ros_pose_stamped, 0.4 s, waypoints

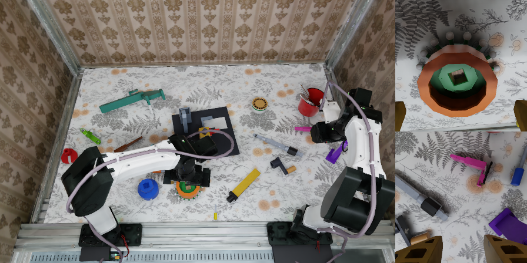R 289 -396 148, 34 4 -94, 14 -99 1, 34. L 159 53 72, 1 -1 -100, -9 -100 1, 92. Camera -161 0 965, 50 2 -87, 0 -100 -2
right_pose: {position: {x: 0.2890, y: -0.3955, z: 0.1477}, orientation: {x: -0.982, y: -0.069, z: -0.175, w: 0.009}}
right_gripper: {position: 0.0342}
left_pose: {position: {x: 0.1591, y: 0.0526, z: 0.0721}, orientation: {x: 0.999, y: -0.047, z: 0.008, w: 0.005}}
left_gripper: {position: 0.0924}

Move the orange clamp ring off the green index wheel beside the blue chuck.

right_pose: {position: {x: 0.2539, y: -0.4354, z: 0.1577}, orientation: {x: -0.986, y: 0.085, z: -0.141, w: -0.012}}
right_gripper: {position: 0.0346}
left_pose: {position: {x: 0.1586, y: 0.0524, z: 0.0722}, orientation: {x: 0.999, y: -0.048, z: 0.007, w: 0.005}}
left_gripper: {position: 0.0926}
